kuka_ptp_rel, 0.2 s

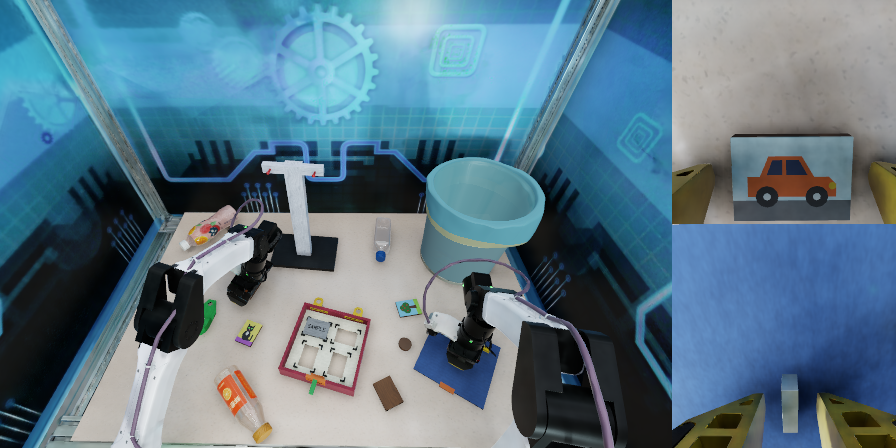R joints -9 100 56 -47 0 -67, 277 -346 20, -1 1 -100, 86 -52 -2, 26. L joints -18 140 115 -64 -19 -88, 467 212 13, 11 32 -94, 94 -34 -1, 84. Camera -42 -63 807, 69 3 -72, 2 -100 -1

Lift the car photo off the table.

R: PTP_REL {A1 0.08, A2 -0.92, A3 -0.21, A4 0.17, A5 0.05, A6 0.07}
R: GRIP(27.4)
L: GRIP(43.8)
